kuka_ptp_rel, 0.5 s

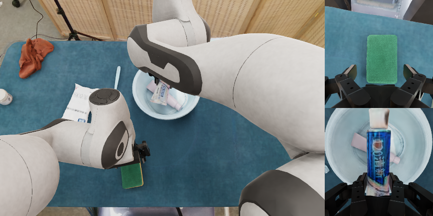R joints 1 27 20 -102 -4 118 -9, 572 -32 161, -19 4 -98, -24 -97 1, 39. L joints -9 5 -14 -151 -16 139 112, 311 81 66, -33 -7 -94, -22 98 0, 85. Camera 215 -31 826, 37 1 -93, 2 -100 0

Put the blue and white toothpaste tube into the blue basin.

R: PTP_REL {A1 0.41, A2 6.29, A3 -0.83, A4 -0.83, A5 -1.97, A6 6.86, A7 0.42}
R: GRIP(10.3)
